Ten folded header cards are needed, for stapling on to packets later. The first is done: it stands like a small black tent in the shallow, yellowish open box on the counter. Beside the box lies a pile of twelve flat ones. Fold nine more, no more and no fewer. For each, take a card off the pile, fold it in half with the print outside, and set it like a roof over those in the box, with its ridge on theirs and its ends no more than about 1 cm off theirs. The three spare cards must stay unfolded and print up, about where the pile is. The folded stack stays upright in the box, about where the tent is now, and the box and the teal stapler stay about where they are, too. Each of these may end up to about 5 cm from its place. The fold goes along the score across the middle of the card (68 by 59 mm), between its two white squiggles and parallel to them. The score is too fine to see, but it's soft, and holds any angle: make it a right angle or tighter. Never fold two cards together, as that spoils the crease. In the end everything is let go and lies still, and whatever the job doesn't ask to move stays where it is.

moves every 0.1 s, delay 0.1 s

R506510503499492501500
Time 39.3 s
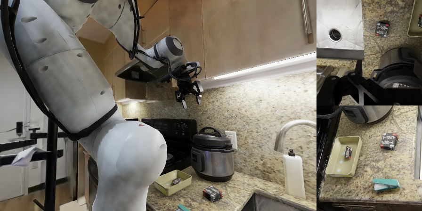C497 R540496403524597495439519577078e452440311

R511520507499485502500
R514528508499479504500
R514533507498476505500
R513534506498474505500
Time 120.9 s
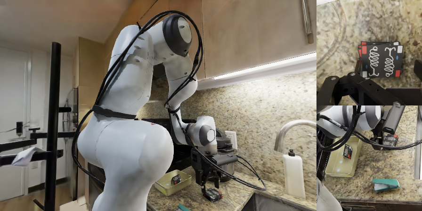C497 R557595406502600498410500457078e501444352

R506506504
R506505504
R506505504
R505505503
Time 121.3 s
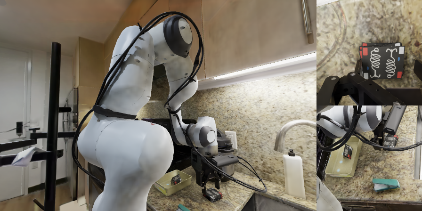C497 R558596407501600499410501457078e502445353

R505504502
R504502502
R503500502
R501499502
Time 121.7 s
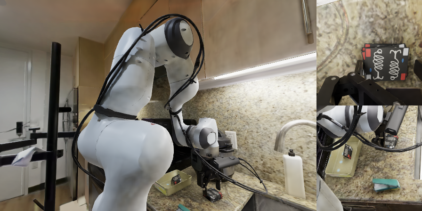C497 R559597407502600500410501457078e503445354

hold
hold
hold
hold
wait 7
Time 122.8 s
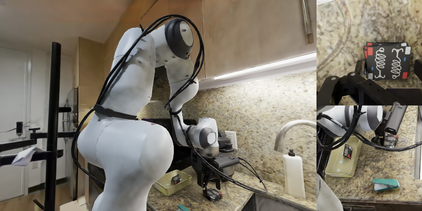C497 R559597408502600500410502457078e503446354

R499500499499500500482
R499500499499500500482
R499500499499500500484
R499500499500500500493
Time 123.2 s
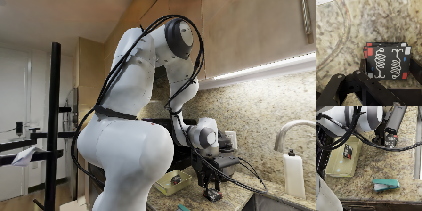C497 R559597408502600500410501457064e503446354

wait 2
R499489499
R498479499
R492473500500508500490
R485469501500516500490
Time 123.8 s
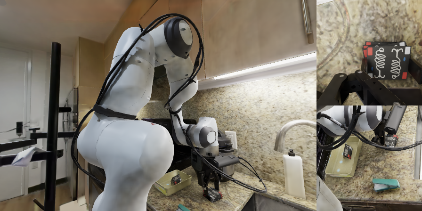C497 R558594408501600500409501458064e501444353

R476475502500522499490
R469482501500525499490
R465489499500526499490
R464493498500526499490
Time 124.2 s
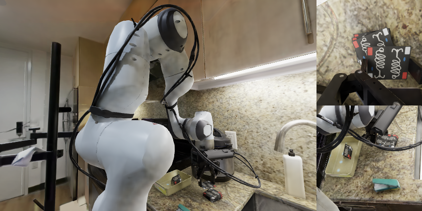C497 R551589410500600500402500482064e496442349

R465494497500526499490
R466494498500527499490
R466494500500527499490
R466494501501527498490
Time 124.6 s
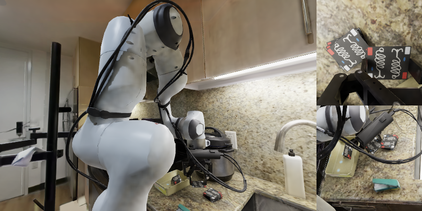C497 R541588410499600499400499509064e493440346

R465494501501526498490
R465494501501526498490
R465494502501526498490
R466494502502526498490
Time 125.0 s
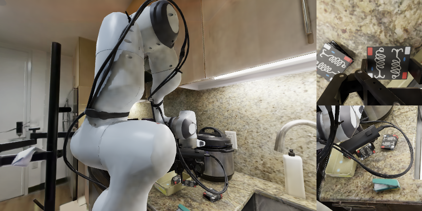C497 R531587411498600498407499536064e489439344

R467496502502527498490
R469498502502525498490
R477499501502519498490
R480501501502516498490
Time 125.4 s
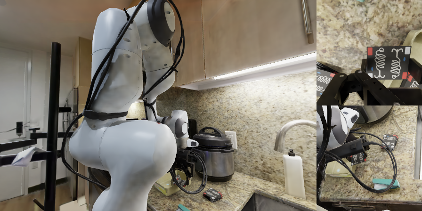C497 R521587412498600498419500558064e487438342

R484502501502515498490
R485503501502514498490
R486503501502512498490
R489503501502509498490
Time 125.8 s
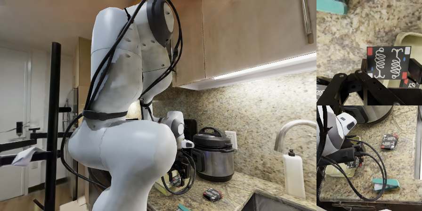C497 R517588412498600498429500570064e485438342

R490503501502509498490
R491504501502511498490
R491505501502513498490
R491506501502512499490
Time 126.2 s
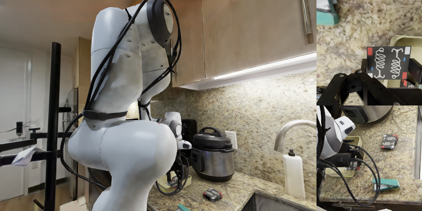C497 R514589413499600499436500577064e485438342

R493505501501508499490
R496504501501505499490
R497504502501503499490
R498504502
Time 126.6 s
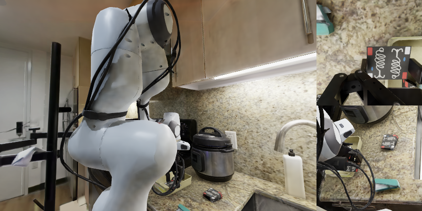C497 R513589412499600499442500581064e485438342

R498504502
R498504502
R498503501
R500502500
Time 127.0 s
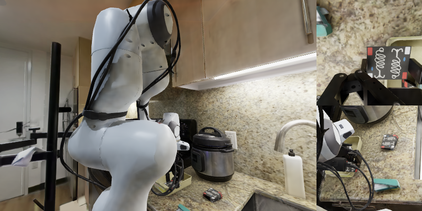C497 R512590413499600500442500582064e485438342

hold
R502500499
R502500499
R502500499
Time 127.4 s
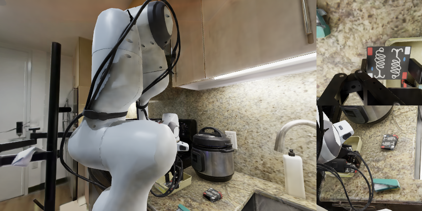C497 R512590413499600500442500582064e485438343

R502500499
hold
hold
hold
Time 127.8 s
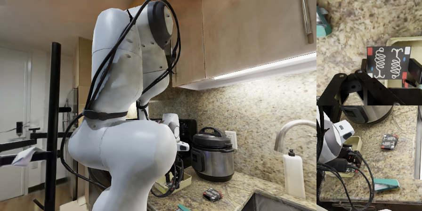C497 R513590413499600500442500582064e485438343

hold
R500499500500499500514
R500499500500500500510
R500500500500500500510
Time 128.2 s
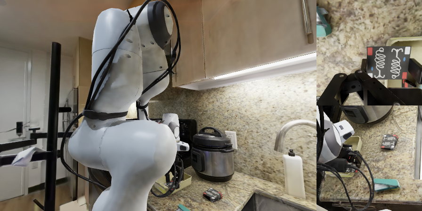C497 R513590413499600500442500582070e485438343

hold
R501495502
R502490503
R502490503
R501490503
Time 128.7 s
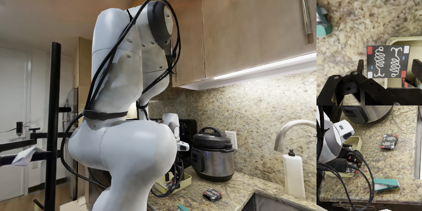C497 R513589413500600500442500582073e485438342

R501492502500499500471
R500495501499499500471
R500498500499499500473
R500500500499500500482
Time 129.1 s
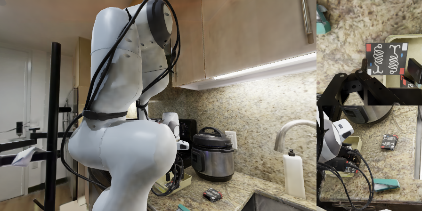C497 R513589414500600501442499581054e485438342

R502506502499500500490
R503511504
R504517504
R504522505
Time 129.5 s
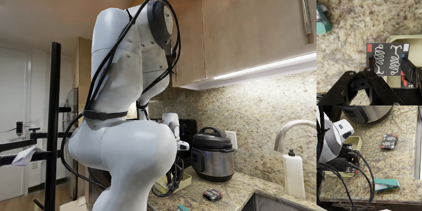C497 R514591413500600501441500581044e486438344

R502522503
R499521502
R499515501499501500491
R498510501500501500491
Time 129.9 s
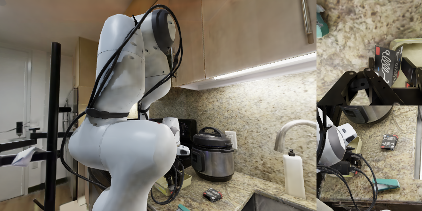C497 R513596412500600500442500581039e488440348

R499505502500501500493
R500502503
R500501503
R500500503
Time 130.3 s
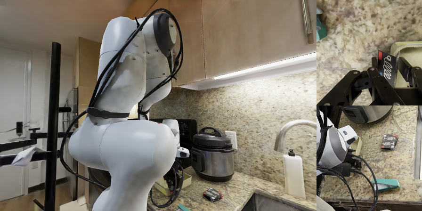C497 R513597412500600500442500581035e488440350

R500500503500500500524
R501500503500500500524
R501500502500500500522
R501500502500500500514
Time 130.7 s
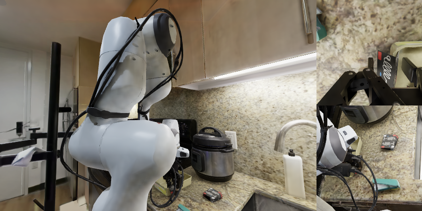C497 R513597413500600500442500581054e488440350

R500494501500500500505
R500487501
R499471500500500500519
R499456498499500501519
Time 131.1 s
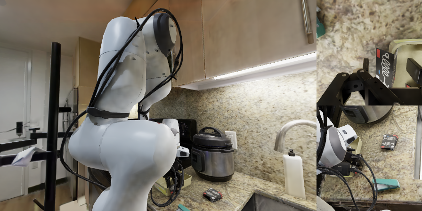C497 R513596414501600501442500581061e487440348

R498460496499478501517
R497469495500455501509
R496482493499437501500
R495492492499429501500
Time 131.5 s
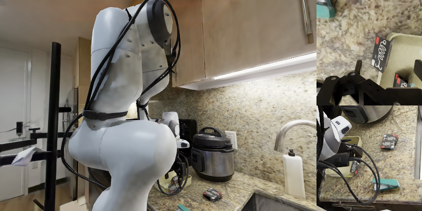C497 R514587415502600501414501551078e484437341

R494496492498425501500
R494497492499424502500
R495497492499423502500
R496496493499423502500
